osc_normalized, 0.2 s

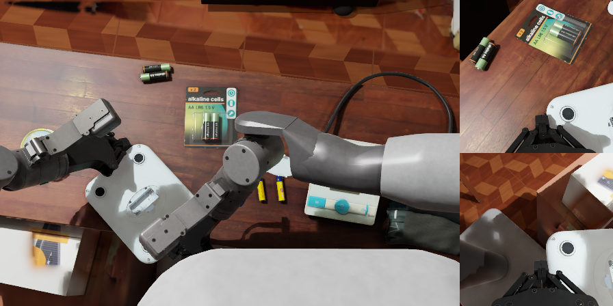R 162 138 12, -48 49 -72, 72 70 0, 0. L 345 231 16, 39 -56 -73, -82 -57 -1, 0. Camera 116 43 878, 25 1 -97, 3 -100 0

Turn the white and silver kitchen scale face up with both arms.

[-0.044, 0.123, 0.003, 0.003, -0.001, -0.165, 1.00, 0.029, -0.084, 0.000, 0.002, 0.006, -0.183, 1.00]
